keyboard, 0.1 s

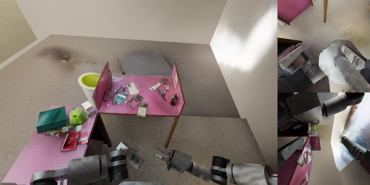R 85 699 239, -91 0 42, 0 -100 0, 78. L -26 850 273, 24 93 27, 75 0 -66, 78. Base. Camera 957, -1 73 68, 100 1 0

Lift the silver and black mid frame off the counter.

B 5 0 0.1
